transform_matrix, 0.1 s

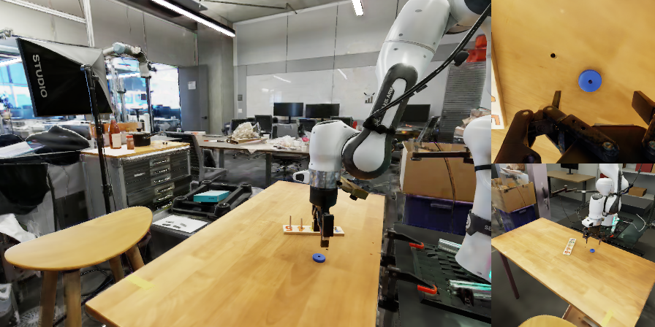R 401 116 68, 0 0 -100, -47 88 1, 84. Camera 244 809 445, 50 -84 -21, -86 -51 0
matrix: -0.885 -0.466 -0.004 0.401 -0.466 0.885 0.005 0.116 0.001 0.006 -1.000 0.068; gripper: 0.084

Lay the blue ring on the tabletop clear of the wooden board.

matrix: -0.884 -0.468 0.000 0.399 -0.468 0.884 0.004 0.116 -0.002 0.004 -1.000 0.073
